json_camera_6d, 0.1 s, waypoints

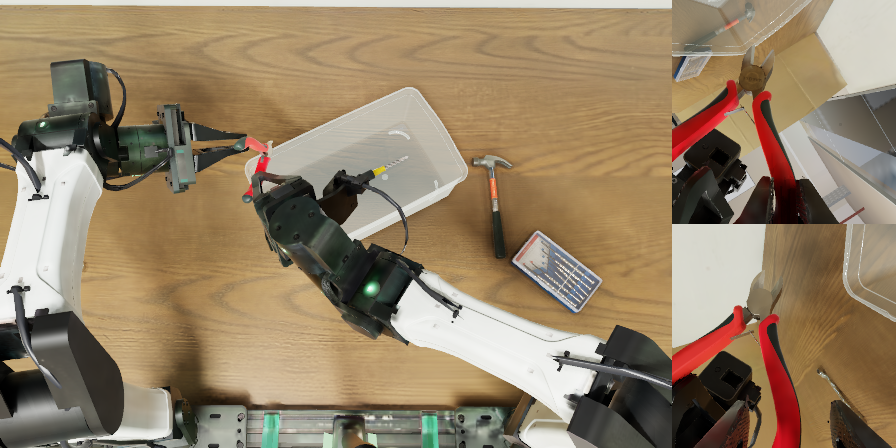R -94 -43 732, -54 -53 65, 17 69 70, 38. L -122 -102 706, 91 -14 39, -4 -97 -25, 12. Camera 903, 0 -31 -95
{"right": {"position": [-0.094, -0.043, 0.732], "rotation": [0.825, -0.489, 0.283, 0.169, 0.691, 0.703], "gripper": 0.038}, "left": {"position": [-0.122, -0.102, 0.706], "rotation": [-0.413, -0.214, 0.885, -0.039, -0.967, -0.252], "gripper": 0.012}}

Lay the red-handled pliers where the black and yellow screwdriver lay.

{"right": {"position": [-0.094, -0.043, 0.732], "rotation": [0.827, -0.487, 0.282, 0.167, 0.691, 0.703], "gripper": 0.000}, "left": {"position": [-0.122, -0.102, 0.707], "rotation": [-0.410, -0.211, 0.887, -0.040, -0.968, -0.249], "gripper": 0.000}}
